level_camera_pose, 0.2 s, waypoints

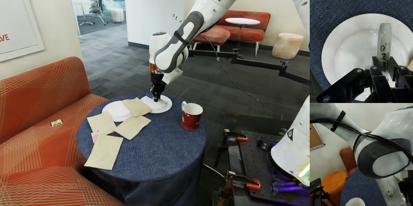R 22 532 834, 0 100 2, -58 2 -82, 20. Camera 579, 1 56 83, 100 -2 0
R505633459500600502442502418020

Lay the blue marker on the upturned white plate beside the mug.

R505632461500600500447500415000
